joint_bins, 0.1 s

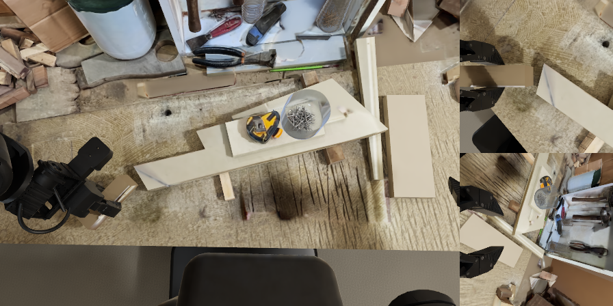R joints 32 -25 -75 -152 -8 65 91, 272 -424 231, 66 38 -64, 55 -84 6, 62. L joints 111 87 116 -134 123 88 31, 227 329 88, 1 -1 -100, -66 -75 0, 40. Camera 152 7 854, 25 4 -97, 2 -100 -4

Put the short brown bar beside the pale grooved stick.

137 123 127 130 114 123 118 147 133 128 127 128 146 121 149 0
